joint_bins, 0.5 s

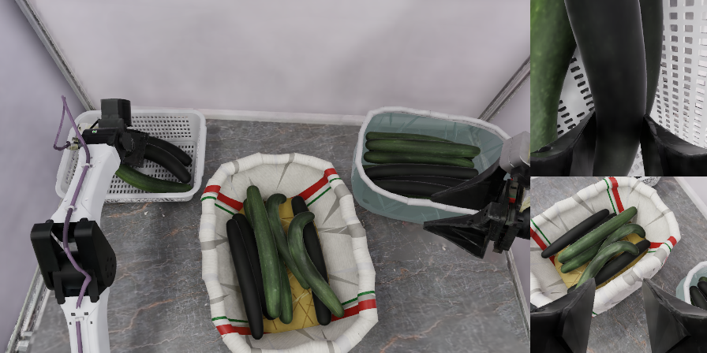R joints -15 86 118 -90 -68 -56, 280 -227 416, 42 85 -32, 89 -45 -2, 45. L joints 3 144 131 -46 -14 -76, 606 343 68, 48 26 -84, 87 -18 45, 37. Camera 70 20 888, 49 -1 -87, 0 -100 1

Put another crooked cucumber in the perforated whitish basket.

128 128 128 128 128 128 131 126 139 115 153 115 122 66
